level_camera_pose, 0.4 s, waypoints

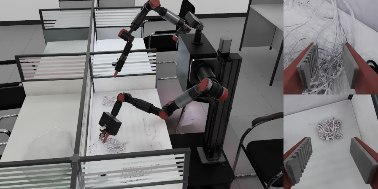R -184 1029 1764, -40 91 5, 16 1 99, 46. L -243 1235 1312, -41 84 -35, -65 0 76, 28. Camera 1275, 0 56 83, 100 0 0
R454757691460591505516501599046 L439809578459584465435500576028

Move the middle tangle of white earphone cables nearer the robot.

L441805579459584465435500576018
